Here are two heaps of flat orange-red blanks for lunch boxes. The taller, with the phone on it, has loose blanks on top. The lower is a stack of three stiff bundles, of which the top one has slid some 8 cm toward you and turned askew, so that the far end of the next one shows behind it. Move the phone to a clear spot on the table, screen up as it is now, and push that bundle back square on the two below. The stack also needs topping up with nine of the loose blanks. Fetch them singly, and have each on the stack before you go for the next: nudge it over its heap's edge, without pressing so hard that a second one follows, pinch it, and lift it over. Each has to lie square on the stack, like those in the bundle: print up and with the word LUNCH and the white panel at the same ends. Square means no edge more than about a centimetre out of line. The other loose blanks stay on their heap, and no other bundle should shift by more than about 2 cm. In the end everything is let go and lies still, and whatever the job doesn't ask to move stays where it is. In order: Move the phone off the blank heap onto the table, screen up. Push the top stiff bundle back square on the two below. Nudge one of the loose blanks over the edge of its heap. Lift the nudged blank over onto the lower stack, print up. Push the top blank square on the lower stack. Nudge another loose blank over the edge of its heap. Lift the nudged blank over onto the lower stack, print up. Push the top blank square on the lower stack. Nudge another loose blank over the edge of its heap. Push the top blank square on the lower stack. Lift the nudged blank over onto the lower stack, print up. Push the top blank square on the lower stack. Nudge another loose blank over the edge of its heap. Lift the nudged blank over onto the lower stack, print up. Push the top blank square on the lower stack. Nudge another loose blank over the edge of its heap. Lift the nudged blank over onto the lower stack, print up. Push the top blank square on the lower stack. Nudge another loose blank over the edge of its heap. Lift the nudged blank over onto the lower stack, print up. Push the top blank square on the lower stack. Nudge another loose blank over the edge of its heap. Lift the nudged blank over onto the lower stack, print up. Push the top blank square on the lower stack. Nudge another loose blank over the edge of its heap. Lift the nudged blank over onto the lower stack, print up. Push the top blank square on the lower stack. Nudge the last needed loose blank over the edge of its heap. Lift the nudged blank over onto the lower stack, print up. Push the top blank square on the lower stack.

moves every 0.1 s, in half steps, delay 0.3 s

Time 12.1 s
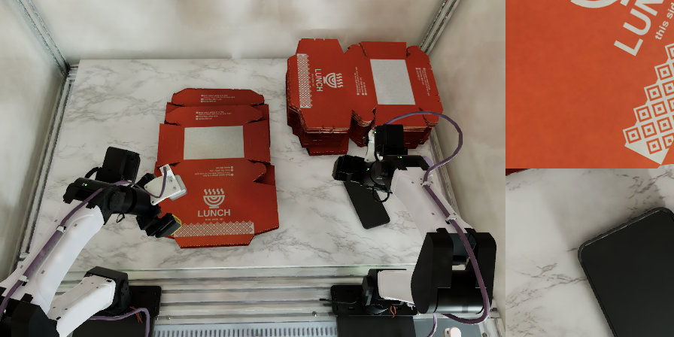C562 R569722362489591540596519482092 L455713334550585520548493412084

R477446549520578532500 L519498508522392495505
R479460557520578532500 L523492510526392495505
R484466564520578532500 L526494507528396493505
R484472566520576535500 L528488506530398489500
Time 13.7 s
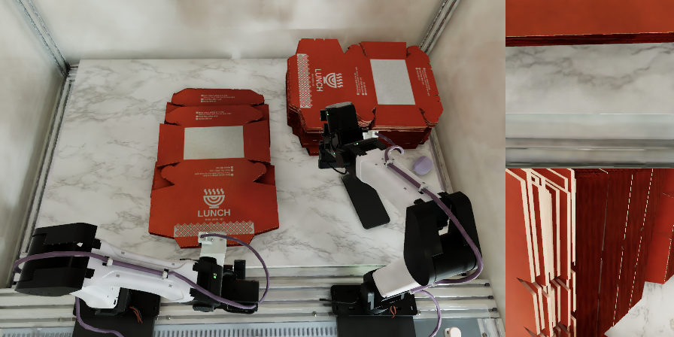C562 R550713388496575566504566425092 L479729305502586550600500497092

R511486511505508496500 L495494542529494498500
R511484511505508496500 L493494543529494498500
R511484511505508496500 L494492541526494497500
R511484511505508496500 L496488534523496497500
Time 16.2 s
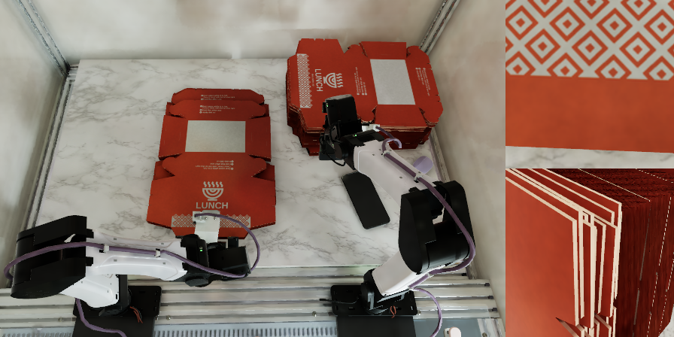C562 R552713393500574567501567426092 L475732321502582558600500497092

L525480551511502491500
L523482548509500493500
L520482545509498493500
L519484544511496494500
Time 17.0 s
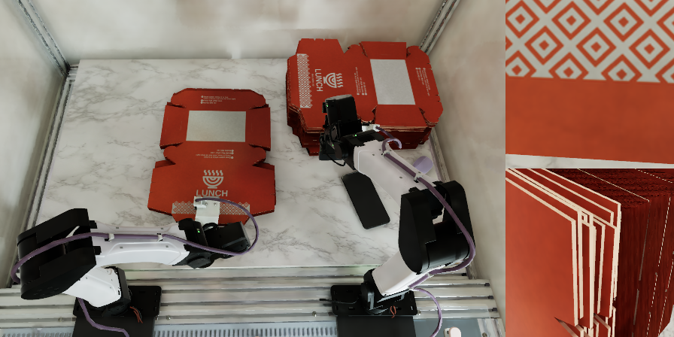C562 R552713393500574567501567426093 L474733330499583556600503497093

L528472529513498487500
L528472529513498487500
L527472527511498489500
L526474523511498489500
L521480517508500491500
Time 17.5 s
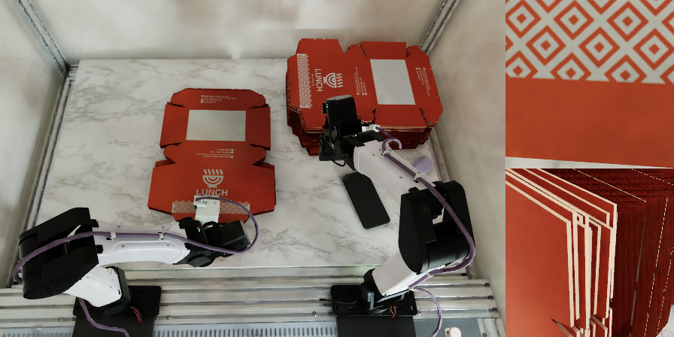C562 R553713393500574567501567426093 L474733330499582557600504497093

L513488510505500493500
L505494503
L503496500
hold
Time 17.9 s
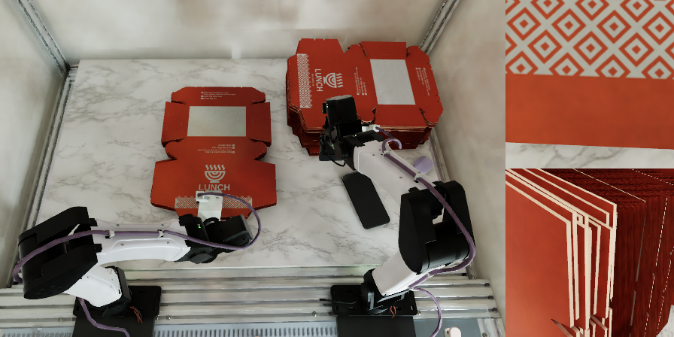C562 R553713393500574567501567426093 L477731333502580560600500498093

hold
R499500511 L490492475503496500500
R499504521 L479484451507492502500
R499506531 L475476426512488503500
R499506541 L466480402511488504500
R499514531 L471500385506494511500
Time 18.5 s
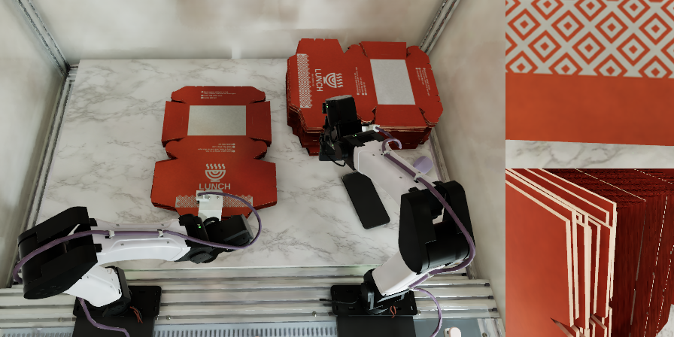C562 R552713393500574567501567426093 L478730334503578562600498498093

R499522518502500499500 L477510378501500514500
R495512504504500499500 L470518417498498517500
R493510491506500498500 L453524456495492522500
R491510476 L436526490494488525500
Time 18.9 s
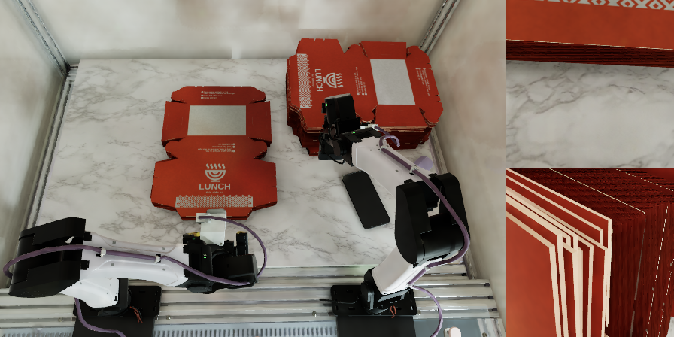C562 R553716395500576565501565424093 L483723320510571570599490496093

R492502471506500498500 L440526491495492527500
R493500459 L445526492495496527500
R497502454 L447526491494496528500
R500502452 L450524491494498525500
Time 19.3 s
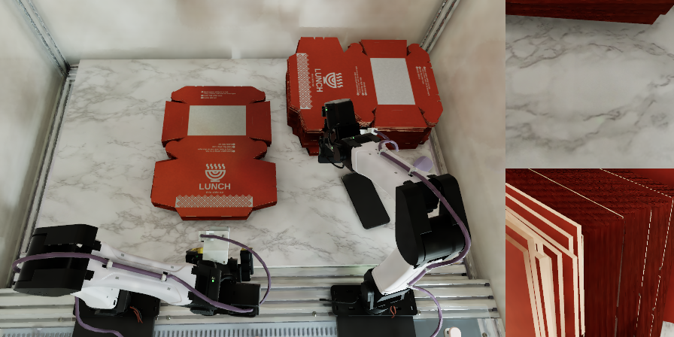C562 R553718393500575566501566425093 L485723313512570571599487496093

R502504450499502496500 L457520491495500522500
R503508449495502494500 L465518492494500518500
R503512446492502493500 L472516494494500515500
R501476466501502494500 L481512495496502511500
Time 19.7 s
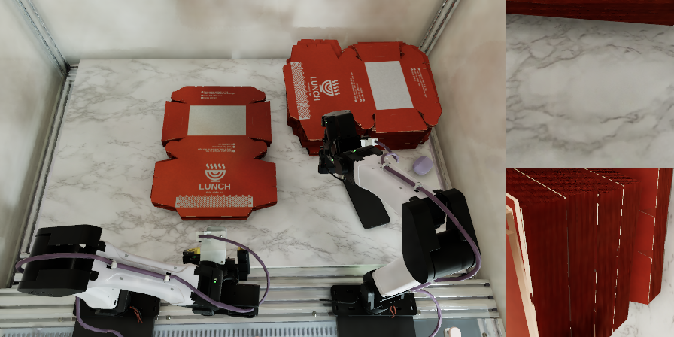C562 R552719386499574567501567426093 L482724313507570571600491498093

R498438484508502497500 L490506497497502505500
R492426506531502501500 L496502498
R487424523553502506500
R481432528564500510500 L503498500
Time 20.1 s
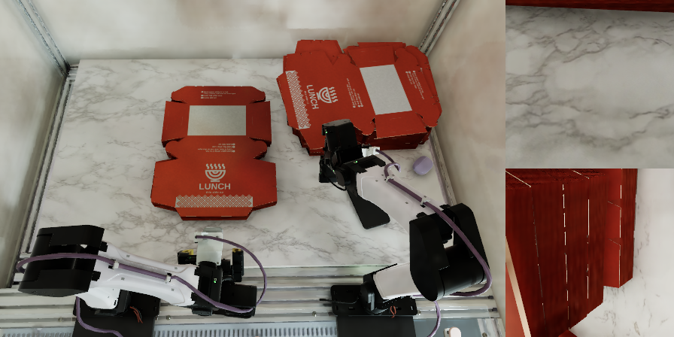C562 R552718379499575567502567425093 L478726312502572569600498499093

R477438529567500514500 L503498500
R469436535570498514500 L503498500
R464432536574496516500 L503498500
R470428534576496519487 L503496500
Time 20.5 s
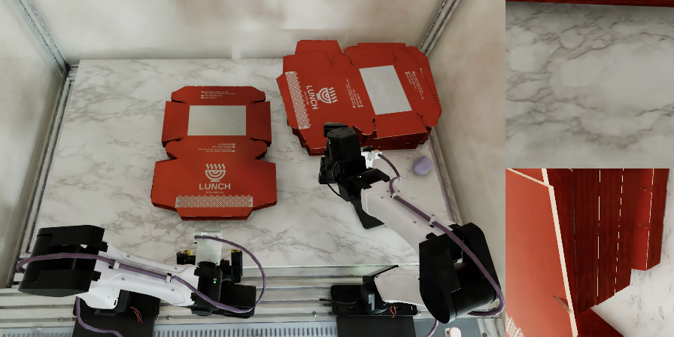C562 R550713378496563578500578437093 L478726312502573569600499499093

R476430531575496520487 L504496499
R479438525569496520479 L504496499
R476438521565494518485 L504496499
R475460520550494512479 L504496499
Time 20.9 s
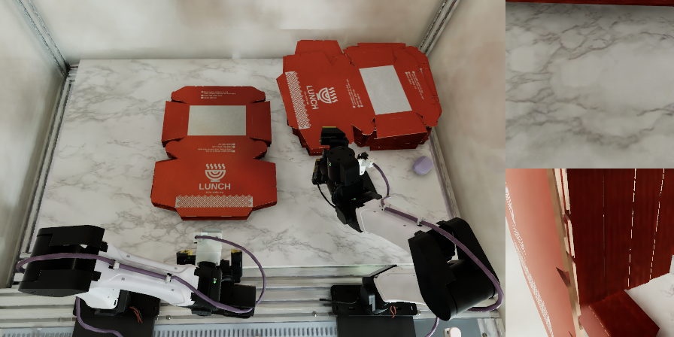C562 R547712380490541591496591459084 L478726312502573569600499498093

R476480519536494507486 L503498500
R481474515527494505493 L503498500
R485466510522496505500 L503498500
R487460506521496504500 L503498500
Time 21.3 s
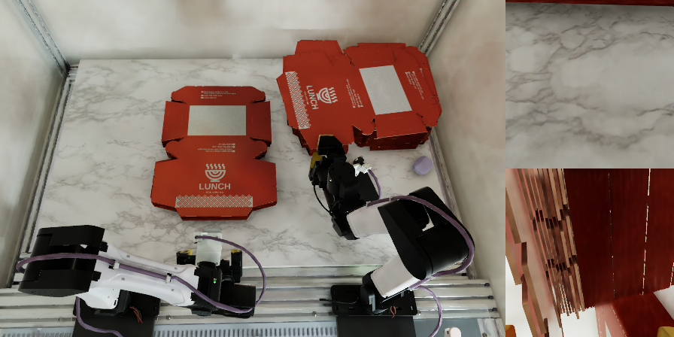C562 R545714383487523596491597475057 L478726312502573569600500498093

R488470504517496502500
R487478503511496501500
R488486501509496498500
R490490500506496498500
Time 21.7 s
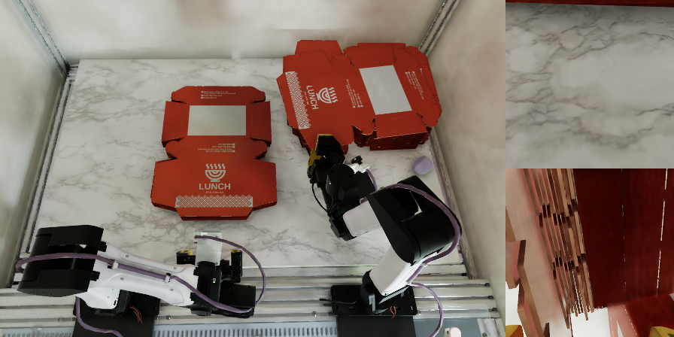C562 R544713384486517598489598482053 L478726312502573569600499498093

R493492501
R496496501
R496498501
hold
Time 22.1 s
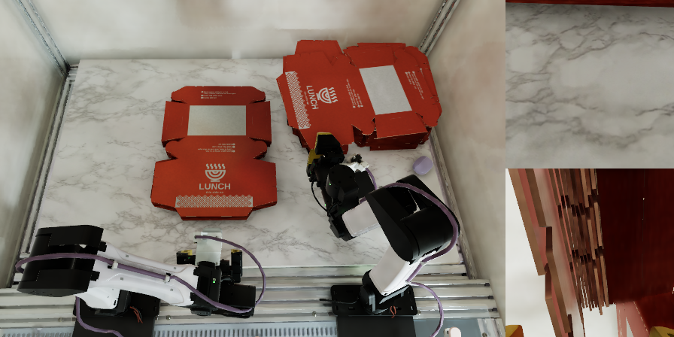C562 R544711384485513598490598485053 L478726312502573569600499498093

hold
hold
hold
R511516476487504487504
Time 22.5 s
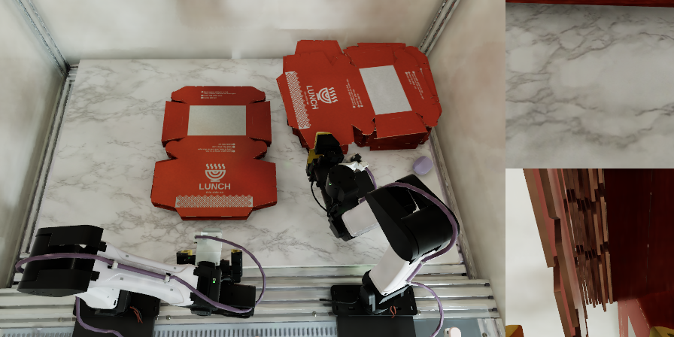C562 R543711384484513598490598486053 L478726312502573569600499498093

R522530450475506474500
R528538429466504470508
R539540423462506469506
R542550434455510475511
R543558441446512477508
R548566444441514480512
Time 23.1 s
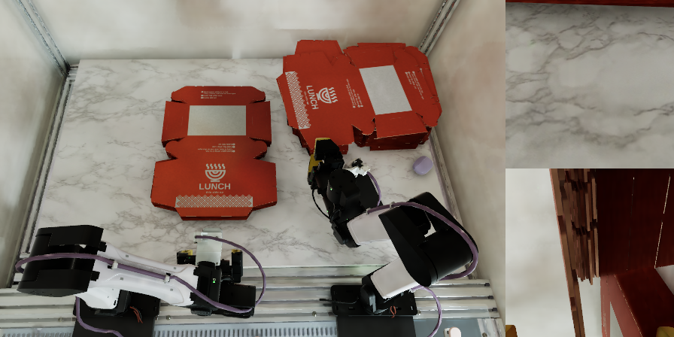C562 R543710377483520597497598480060 L478726312502573569600499498093

R552562449439518484508
R549554456440518489511
R546548458443516492508
R544546468444516493511
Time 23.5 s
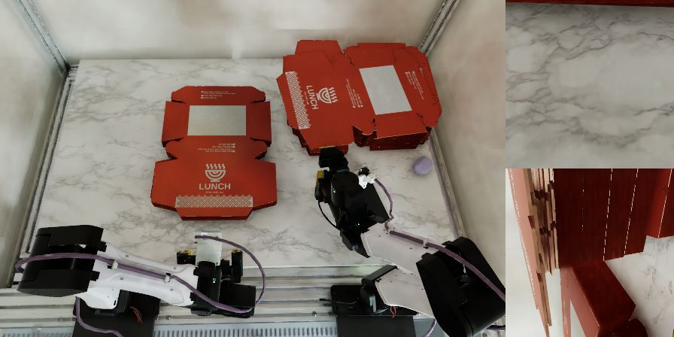C562 R547714369486539591505592462075 L478726312502573569600499498093

R540544473447514494508
R530528499462514497506
R523520520473512498500
R517506538486512501500
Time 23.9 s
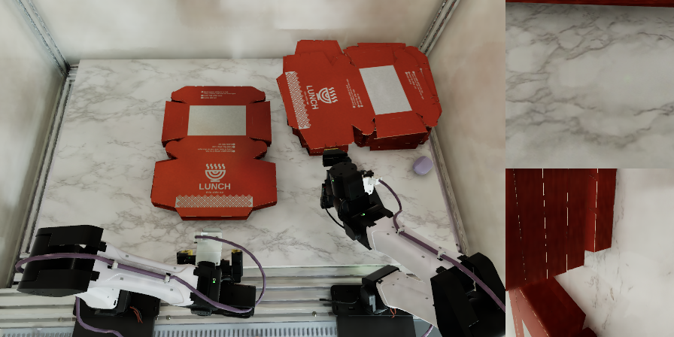C562 R551719365492560580507580441089 L478726312502573569600499498093

R512492554497510502500
R510486558500510503500
R510486561501510502500
R510484564503510500500
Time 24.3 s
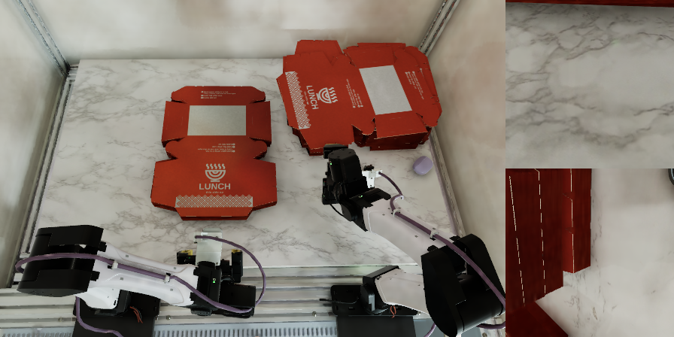C562 R553723369496569572506572431092 L478726312502573569600499498093

R510484564503510500500
R514486550503508500500
R516486536500508500500
R517488489495506497500
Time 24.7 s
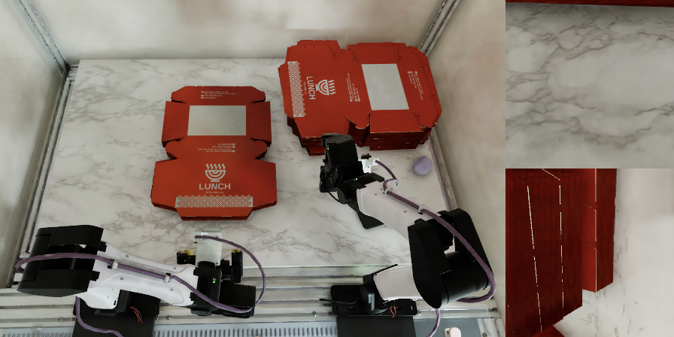C562 R552723378497570571504571430092 L478726312502573569600499498093

R514488453489504493500
R513452462492504493500
R514414479496506495500
R513430510496508498500
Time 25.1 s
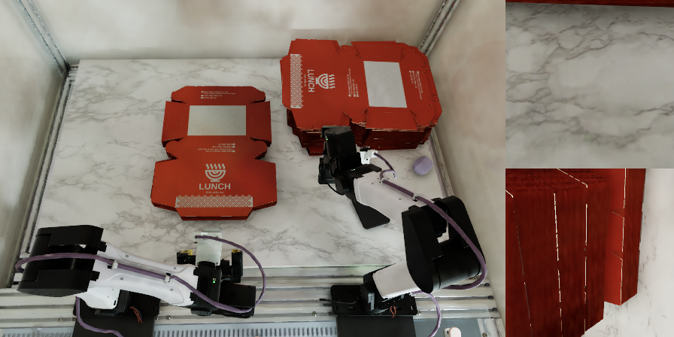C562 R552723382498570571503571430092 L478726312502573569600499498093

R509454531496510498500
R511488530490510497500
R509512524483508495500
R509510524483510495500
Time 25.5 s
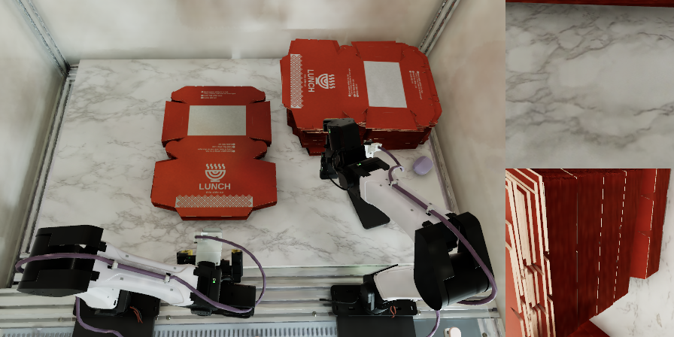C562 R551712382497569573503573431092 L478726312502573569600499498093

R507500528488510497500
R506500531489510499500
R507506528489508499500
R511510514490508497500
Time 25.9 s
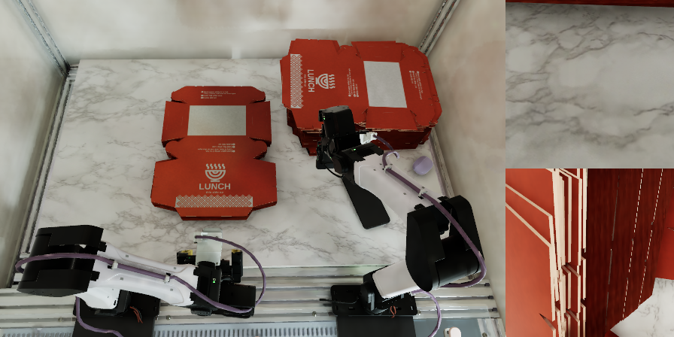C562 R549712388497571570504570429092 L478726312502573569600499498093

R517508502492508499500
R519502495493510501500
R519500495493510501500
R519500495494510499500
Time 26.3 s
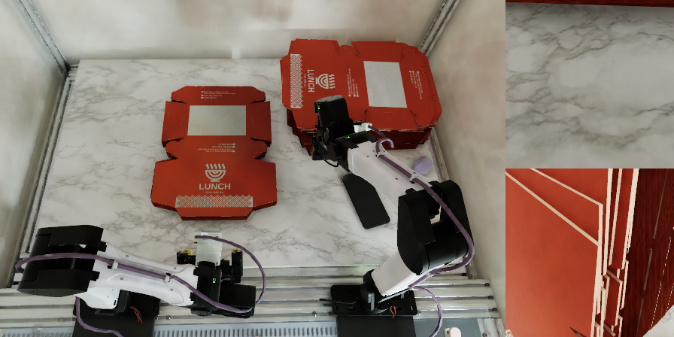C562 R547712393498572569504569428092 L478726312502573569600499498093

R519500495494508499500
R518500496494508499500
R515500496496506498500
R509498498
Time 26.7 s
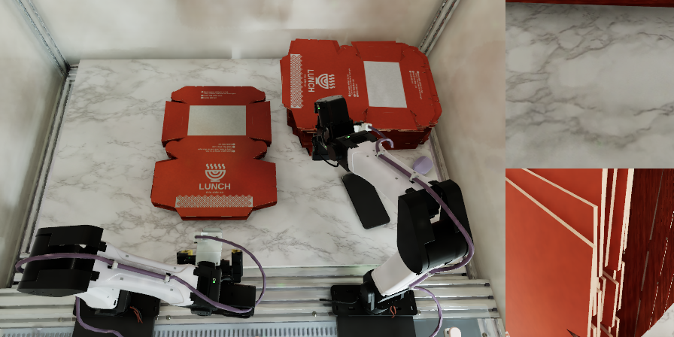C562 R547712393498573568503568427092 L478726312502573569600499498093

R506500498
R504500499
R504498502
R502498503
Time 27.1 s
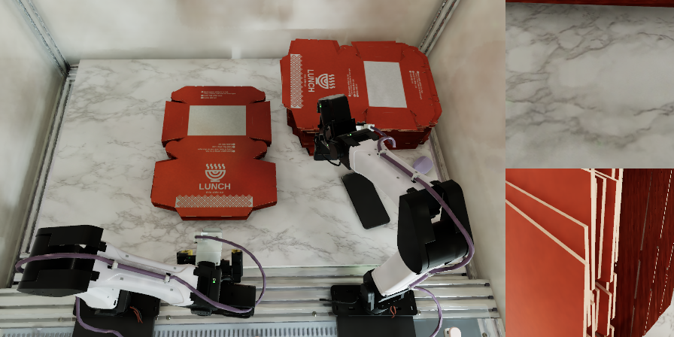C562 R549713392499575567501567425092 L478726312502573569600499498093

R501498502
hold
hold
hold
